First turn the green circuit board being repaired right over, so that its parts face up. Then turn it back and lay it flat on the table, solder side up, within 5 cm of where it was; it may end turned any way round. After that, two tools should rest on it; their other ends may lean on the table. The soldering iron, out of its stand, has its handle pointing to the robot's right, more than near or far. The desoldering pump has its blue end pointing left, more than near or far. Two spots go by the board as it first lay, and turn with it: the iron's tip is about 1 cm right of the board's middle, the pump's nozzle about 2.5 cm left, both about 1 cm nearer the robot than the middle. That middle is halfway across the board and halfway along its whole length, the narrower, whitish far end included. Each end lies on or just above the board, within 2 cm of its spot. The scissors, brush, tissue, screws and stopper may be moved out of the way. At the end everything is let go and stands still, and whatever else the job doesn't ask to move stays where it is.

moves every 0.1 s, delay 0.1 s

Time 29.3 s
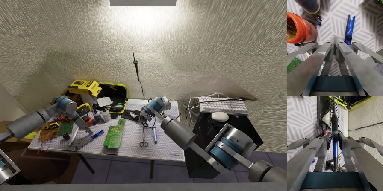C543 R498688406493575566517435574019e560611294 L410708379512598513571500430000e371607296 E500545

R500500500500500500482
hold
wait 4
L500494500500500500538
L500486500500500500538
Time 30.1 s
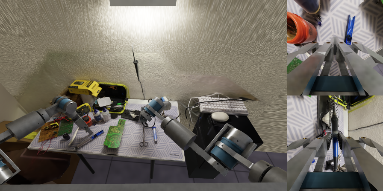C543 R498688406493575566517435574019e560611294 L410707379512598513571500429008e370606296 E500545

L499479494500502500530
L499474488500503500510
L498481480500504500500
L496490473500505500500
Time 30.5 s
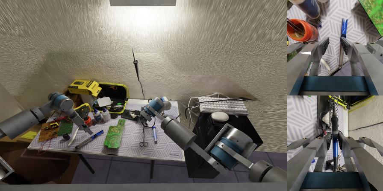C543 R498688406493575566517435574019e560611294 L410697374513598513567501426037e365605293 E500545

L494500473500504500500
L494508475500503501500
L498516485
L501522496
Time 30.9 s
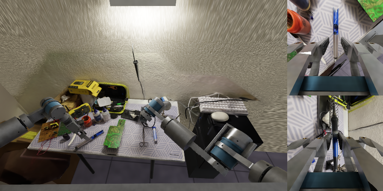C543 R498688406493575566517435574019e560611294 L408700365513598512564501423037e359607287 E500545

L501521500
L503518501
L502514501
L501510501
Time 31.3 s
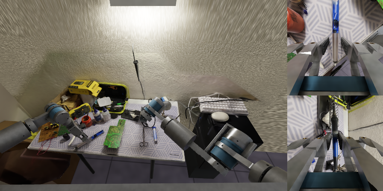C543 R498688406493575566517435574019e560611294 L409707365513598512564501424037e361609286 E500545

L501505501500501500463
L501501500500501500463
L500500500500500499477
L500501500500500500481
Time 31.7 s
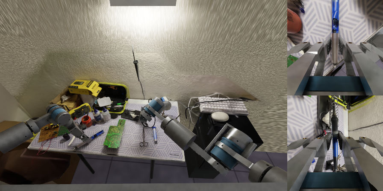C543 R498688406493575566517435574019e560611294 L409709365513598512563501423021e362610286 E500545

L500501500500500500481
L500500500500500500481
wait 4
R504499499 L501493499
R508498496 L503485498
R515495493 L504477497499490500490
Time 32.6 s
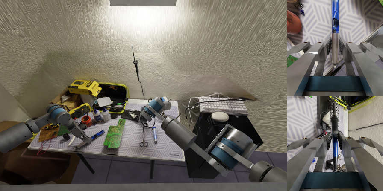C543 R498687405493575566516435575019e563613293 L410706365513598512563501423021e362610286 E500545

R521494490 L506471496499481501490
R522493488 L507473496498474502490
R521491486499499502490 L508477495497466502490
R512489481497496506490 L510483496497464501490
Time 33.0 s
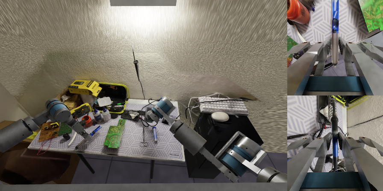C543 R507682401491574566516435575019e573620290 L413695362506599512590500456021e365611287 E500545

R504489478495495508490 L511489496497465501490
R492499475492493512490 L511493496497465501490
R481510472490491515490 L510496497497466500490
R477515471490490516490 L509498498497465499490
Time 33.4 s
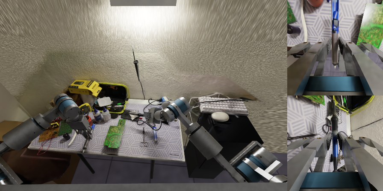C543 R504681390471578555517447583019e583626286 L417691361499600508599500511021e375615290 E500545

R476517470490490517490 L509500499497464499490
R477517472490491516490 L508501503497465499490
R478517474490492515490 L507501506497465498490e531507505
R482519481492493512490 L505503509498464497490e529505504
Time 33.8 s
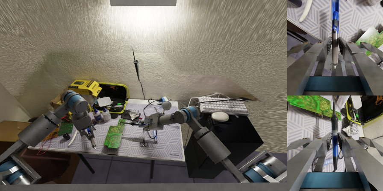C543 R493688377445575537514464592019e588629282 L419691362498600503578500563020e387618293 E500545

R487522487494495510490 L505504511498464497490
R490522490495496508490 L503508515498465497490
R491521492496496507490 L503511519499466497490
R494515495497498505490 L502511521499474497490
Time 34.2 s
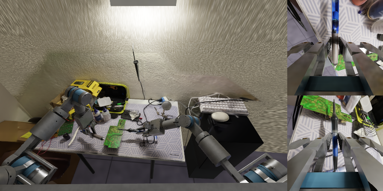C543 R489699373434570527510472596019e588630281 L420695368501600499532500595020e397618296 E500545

R496510496497499503490 L501511522500481498490
R497505498 L500508517500488499490
L500506512500494499490
L501503506
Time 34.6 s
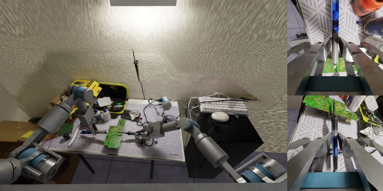C543 R488702372432569525510475596019e586630282 L420699375503600500512500599020e401615300 E500545

hold
hold
hold
R500503500 L500502501
R500505500500500501490 L502504502
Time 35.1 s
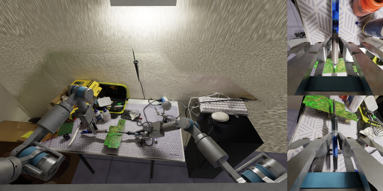C543 R488702372432569525510475596019e586629282 L420699376504600500511500599020e401614300 E500545

R500508500 L502506502501501499490
R500510500500501501490 L502507502
R499507500 L501506501
R500504499 L500504500
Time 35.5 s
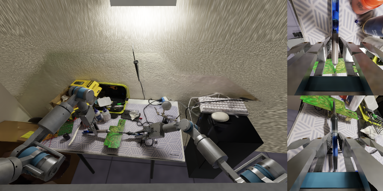C543 R488705372431568525511475596019e585629281 L421702377505600501512499599020e401614300 E500545

L500502500
hold
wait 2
R500501500500500500518 L500500500500500500517
R500501500500500500518 L500500500500500500517
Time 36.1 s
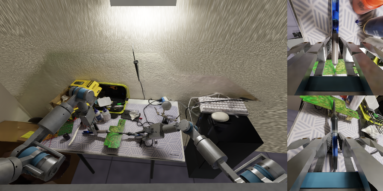C543 R488705372431568525511475596020e585630281 L421702377505600501512499599021e401614300 E500545

R500500500500500500515 L500501500500500500515
hold
hold
hold
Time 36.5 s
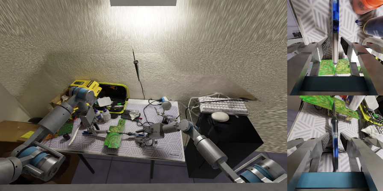C543 R488705372431568525511475596034e586630281 L421702377505600501512499599035e401614300 E500545

hold
R502496499 L500496500
R505491498 L500491500
R511483495 L499483499
R516477493 L498475498
R523473486 L492473492
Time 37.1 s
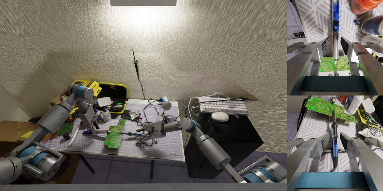C543 R491697370430567525511475596034e591632278 L421695376505600501513499599035e400615299 E500545

R529471480 L487473486
R531473478 L481472478
R530473477 L477472473
R522481483 L477474472
